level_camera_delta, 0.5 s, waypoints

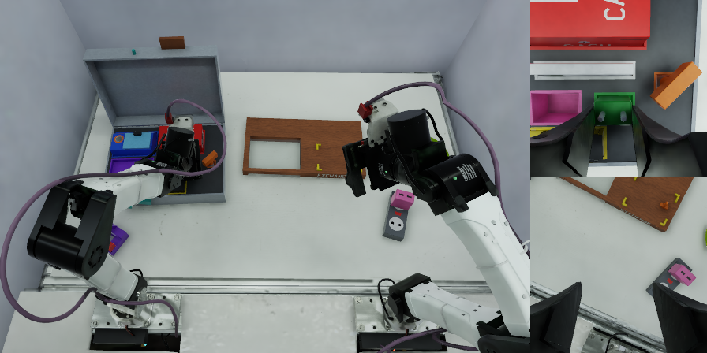R 206 684 395, -28 72 63, 91 0 41, 72. L -205 898 529, -1 72 69, 100 -3 5, 36. Camera 976, 0 87 49, 100 0 0

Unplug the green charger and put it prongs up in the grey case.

R555479565484530500502 L502510500500500500487
